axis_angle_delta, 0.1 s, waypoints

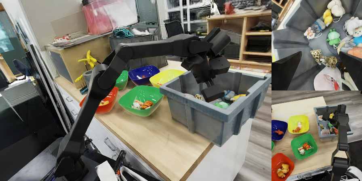R 453 -340 141, 57 -8 -82, -73 -50 -46, 86. Camera -116 -421 465, 71 53 -47, 49 -84 -21

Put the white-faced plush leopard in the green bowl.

position: 0.0 0.4 -0.4; rotation: 0.42 0.74 0.53 1.6; gripper: 8.6
